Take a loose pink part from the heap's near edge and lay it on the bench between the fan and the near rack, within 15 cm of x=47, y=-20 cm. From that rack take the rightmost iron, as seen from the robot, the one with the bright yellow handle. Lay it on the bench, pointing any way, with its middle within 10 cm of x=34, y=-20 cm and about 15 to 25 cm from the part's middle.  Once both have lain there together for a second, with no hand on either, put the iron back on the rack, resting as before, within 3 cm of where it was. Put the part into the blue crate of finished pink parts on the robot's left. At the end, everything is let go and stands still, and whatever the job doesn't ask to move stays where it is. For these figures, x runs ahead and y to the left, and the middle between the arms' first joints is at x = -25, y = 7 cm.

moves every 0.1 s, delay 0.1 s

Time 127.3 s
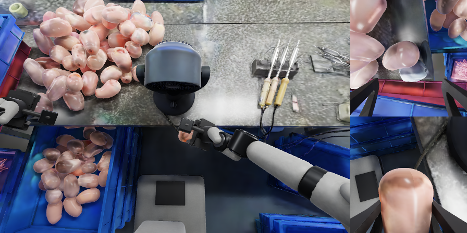C571 R511668287447583518529498596050e573569222 L371640303469591526472517406075e385569203

R475504493499496500490
R471507492499495499490
R459506489499493500490
R471504490499495501490
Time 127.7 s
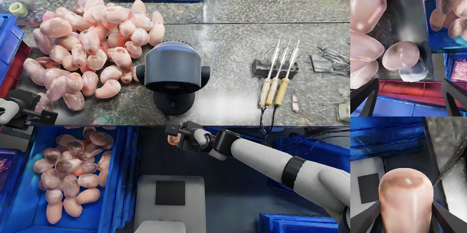C571 R498669284446583513521498598050e569570230 L371640303469591526472517406075e385569203

R475505490499496501490
R471507491499496500490
R461507489499494500490
R473504492499495500490e493513515
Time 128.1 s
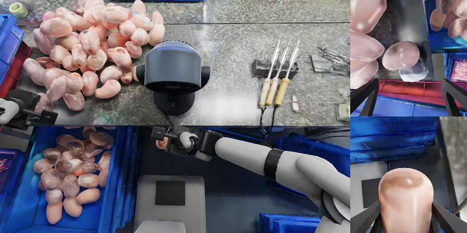C571 R486671281445583510515499599050e565573236 L371640303469591526472517406075e385569203

R476506491499496500490e494514514
R472509489499496500490
R463510484498494501490
R473504490499496501490
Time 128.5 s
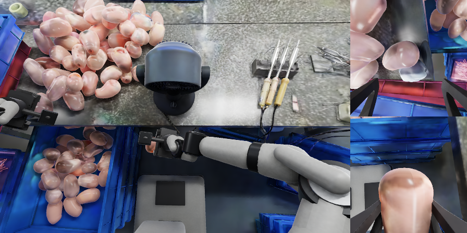C571 R475673277445583505509500600050e561577243 L371640303469591526472517406075e385569203

R477506492500497500490
R473509490499498500490
R462508484498496501490
R474505487499497501490
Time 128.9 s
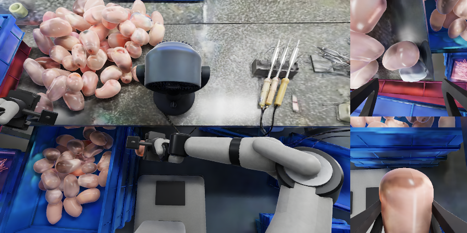C571 R467676275445583504507500600050e556581248 L371640303469591526472517406075e385569203

R476506489499497501490
R473509489
R463509483499497501490e479527516
R474506484499497501490e487521510
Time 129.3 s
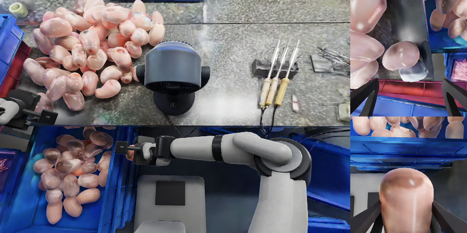C571 R455679270444583501503501600049e549587254 L371640303469591526472517406075e385569203

R476507486499498502490
R474510488500498501490
R465511480499497501490
R474505484498498501490
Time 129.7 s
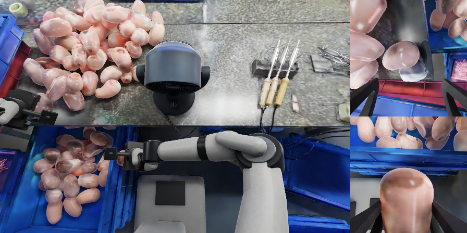C571 R445682265444583500501501600049e542594258 L371640303469591526472517406075e385569203

R475505485
R473509487499500501490
R465510479499498502490
R474505481498498502490
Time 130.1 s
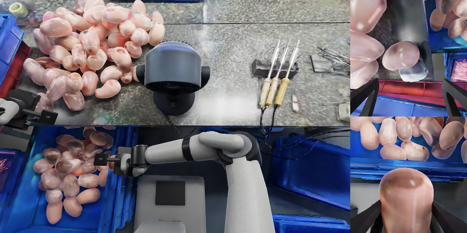C571 R435685260443582499500502600049e534601260 L371640303469591526472517406075e385569203

R477507483e484522501
R475511484499499501490e480526500
R465510478498498502490
R473503483499498502490
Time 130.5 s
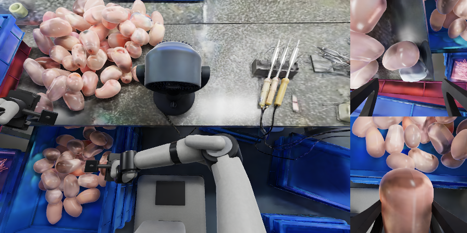C571 R426689255443582497499503600049e526609261 L371640303469591526472517406075e385569203

R476505483
R474510483499499501490
R466510477498498502490
R476505480499498502490
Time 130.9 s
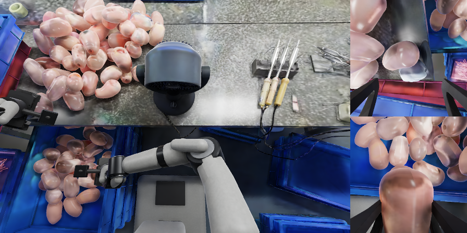C571 R417692252441581497499503600049e518614260 L371640303469591526472517406075e385569203

R475504482e482519492
R472509483500499501490
R465510477498498502490
R475503482499497502490
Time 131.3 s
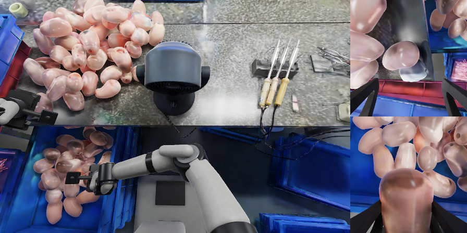C571 R406697245441581496498504600049e509622257 L371640303469591526472517406075e385569203

R476505482499498502490
R473513483499498502490
R467515478498498503490e475525479
R475505481498498503490e486521484
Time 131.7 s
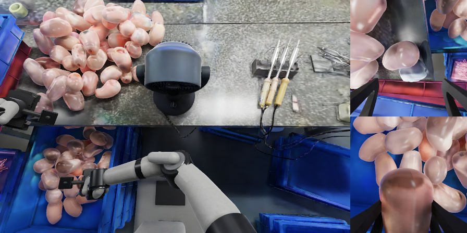C571 R397702241441581495497503600049e500626252 L371640303469591526472517406075e385569203

R480510483498499502490
R479520487
R478528485
R482512486497498502490e490518482
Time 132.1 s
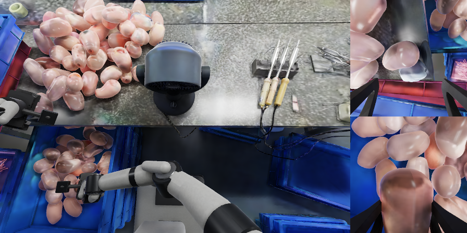C571 R391711237441581495496503600049e494634246 L371640303469591526472517406075e385569203

R483509489498498503490e493518483
R485517491498500503490
R491526490
R493516491
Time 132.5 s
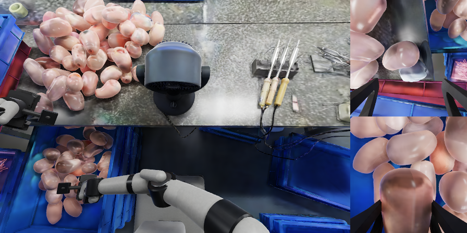C571 R387720235440580494496504600049e489639239 L371640303469591526472517406075e385569203

R488505493
R487503493499498503490
R491506494e496510488
R494506494e499511490
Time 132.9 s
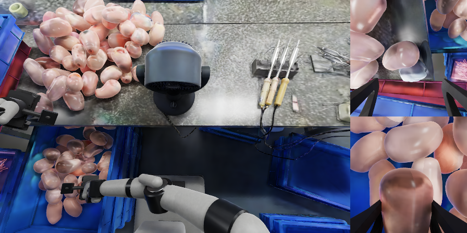C571 R385726235439579494495504600049e487642235 L371640303469591526472517406075e385569203

R495502493
R496502492
R496502496
R495502496
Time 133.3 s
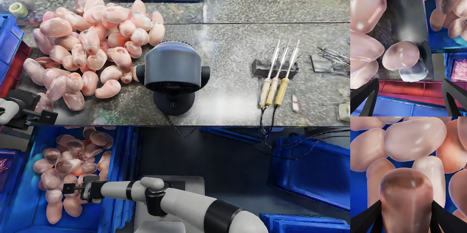C571 R385729234440580493496505600049e486644232 L371640303469591526472517406075e385569203

R494501496e499507494
R496502496e500508493
R498503495
R499503495
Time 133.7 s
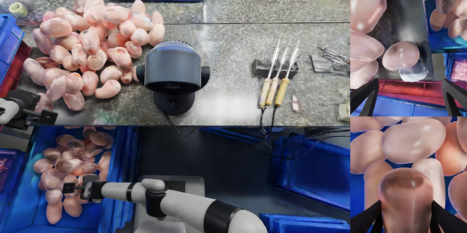C571 R384729234438578494495504600049e486646231 L371640303469591526472517406075e385569203

R500502495
R500502496
R499501496
R500501496
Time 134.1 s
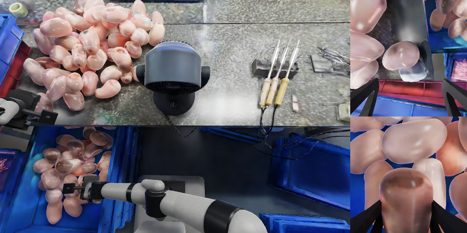C571 R384730234438579494495504600049e486646231 L371640303469591526472517406075e385569203

R500501497
R500501497
R500501498
hold
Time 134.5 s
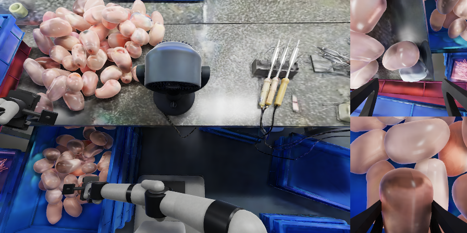C571 R384730233439579493495505600049e486646230 L371640303469591526472517406075e385569203

hold
hold
R500500500500500500525
R500500500500500500525
R500500500500500500517
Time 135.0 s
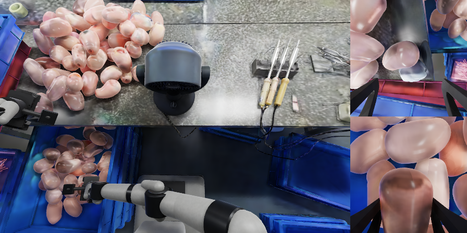C571 R384730233439579493494505600055e486646230 L371640303469591526472517406075e385569203

hold
hold
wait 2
R504493501
R507486501
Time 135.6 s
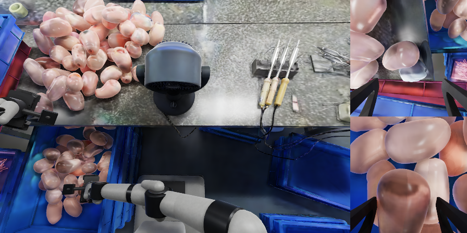C571 R384730232438578492494506600072e487646231 L371640303469591526472517406075e385569203

R514477505
R520473508
R525468512e534505520
R528465514e535503518
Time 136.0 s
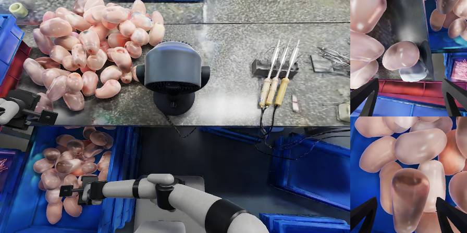C571 R388718232438578490493507600072e495647237 L371640303469591526472517406075e385569203

R526469515
R523474513
R517481512
R511486509
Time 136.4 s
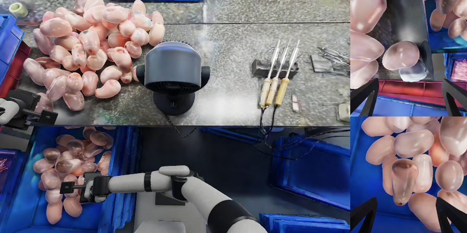C571 R397705236438578491494506600072e506647242 L371640303469591526472517406075e385569203

R507494505
R504498504e503503499
R502499501e501504497
hold
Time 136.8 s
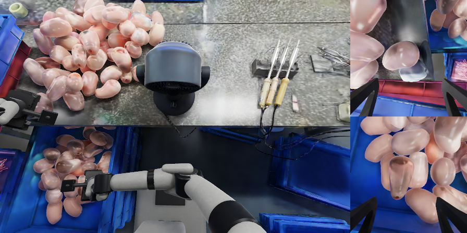C571 R399703238439579492494505600072e509646244 L371640303469591526472517406075e385569203

hold
hold
hold
hold
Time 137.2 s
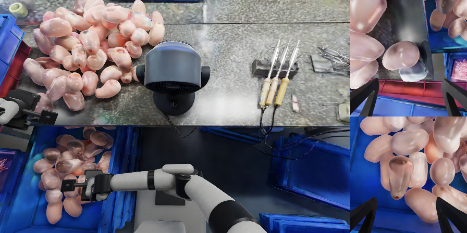C571 R399703238438578492494505600072e509647244 L371640303469591526472517406075e385569203

hold
hold
hold
hold
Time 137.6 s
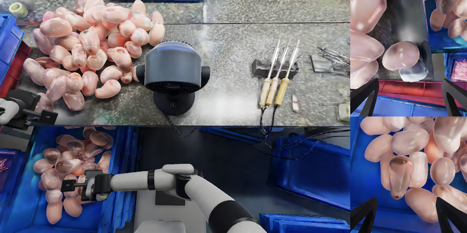C571 R399703238439579492494505600072e509647244 L371640303469591526472517406075e385569203

hold
hold
hold
hold
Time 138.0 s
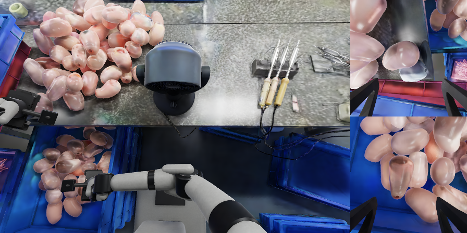C571 R399703238439579492494505600072e509647244 L371640303469591526472517406075e385569203

hold
hold
hold
hold
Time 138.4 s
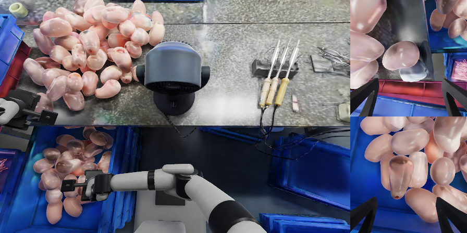C571 R399703238439579492494505600072e509647244 L371640303469591526472517406075e385569203

done
